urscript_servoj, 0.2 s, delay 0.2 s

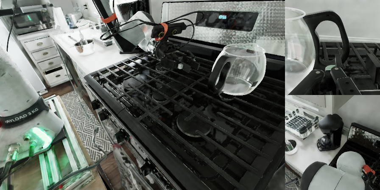R joints 7 33 -5 -119 -78 93 -33, 501 -248 129, -13 -99 -10, -99 12 9, 39. Camera 125 -504 361, 43 67 -61, 79 -61 -12
servoj([0.1160, 0.5794, -0.0945, -2.0714, -1.3526, 1.6269, -0.5681])
rq_move(143)

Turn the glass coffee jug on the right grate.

servoj([0.0985, 0.5870, -0.1196, -2.0798, -1.3825, 1.6634, -0.5575])
rq_move(145)
